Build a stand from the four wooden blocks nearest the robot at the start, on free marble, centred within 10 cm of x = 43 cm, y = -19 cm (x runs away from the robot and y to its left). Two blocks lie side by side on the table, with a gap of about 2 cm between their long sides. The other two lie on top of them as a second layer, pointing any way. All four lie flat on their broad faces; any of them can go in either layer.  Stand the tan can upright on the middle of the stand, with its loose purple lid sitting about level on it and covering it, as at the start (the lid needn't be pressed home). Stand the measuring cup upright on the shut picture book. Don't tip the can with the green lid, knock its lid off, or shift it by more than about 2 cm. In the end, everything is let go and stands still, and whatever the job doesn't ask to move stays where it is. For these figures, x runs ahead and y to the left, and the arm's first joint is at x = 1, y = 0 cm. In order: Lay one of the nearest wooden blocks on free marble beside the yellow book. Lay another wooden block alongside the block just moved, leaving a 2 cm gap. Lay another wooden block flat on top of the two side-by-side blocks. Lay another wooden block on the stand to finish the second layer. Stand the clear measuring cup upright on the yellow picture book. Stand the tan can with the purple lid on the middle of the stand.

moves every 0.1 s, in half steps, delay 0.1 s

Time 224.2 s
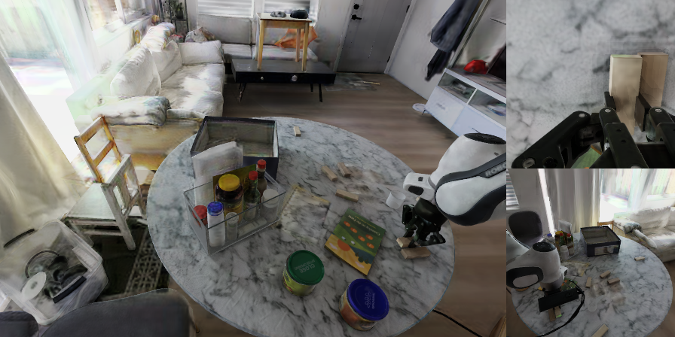C540 R625650351500600497513497401024e640495283

R496520526
R496520522
R498518515
R500508513
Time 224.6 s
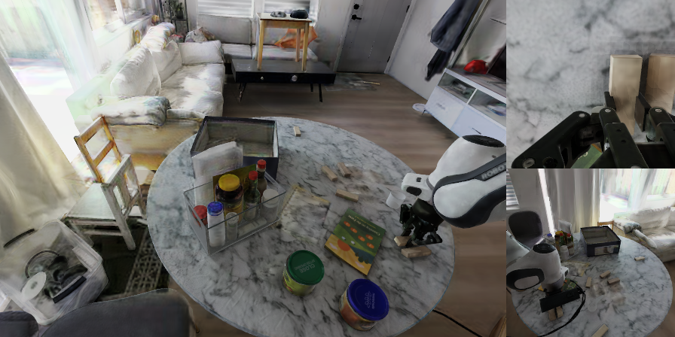C540 R625652353500600499514499401024e639496285

R499496511
R500492506
R501492502
R501492498
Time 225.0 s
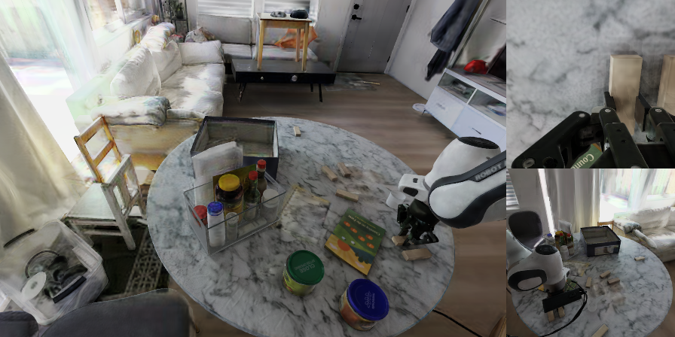C540 R624653355500600500514500401024e639497287

R503492497
R503494495
R501494496
R501494496
R501494496
R501494496
R501494496
R501492496500502500514
R500490494500500500509
R500490494498500501509
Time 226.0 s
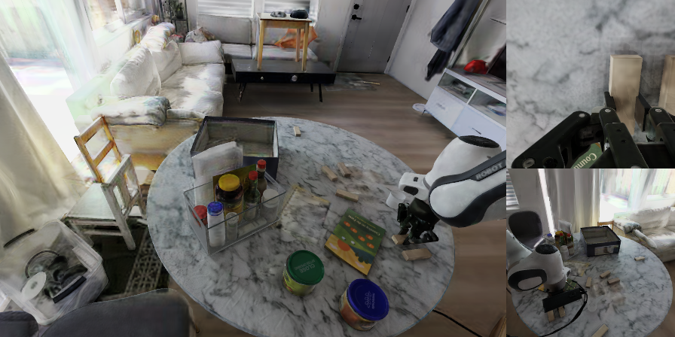C540 R624652356500600500513500401027e639497287

R501492491
R501480491
R501466491
R496446499498504501500
